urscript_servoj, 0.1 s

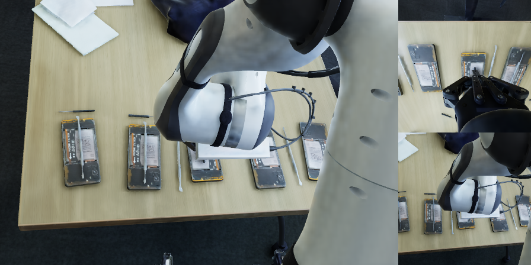R joints 2 34 -1 -141 10 176 -12, 454 -3 23, 1 0 -100, -4 100 0, 4. Camera -32 211 850, 53 -21 -82, -9 -98 19
servoj([0.0436, 0.6003, -0.0173, -2.4594, 0.1727, 3.0655, -0.2018])
rq_move(243)

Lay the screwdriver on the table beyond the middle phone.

servoj([0.1758, 0.5674, -0.1155, -2.3757, 0.2911, 2.9245, 0.0765])
rq_move(255)
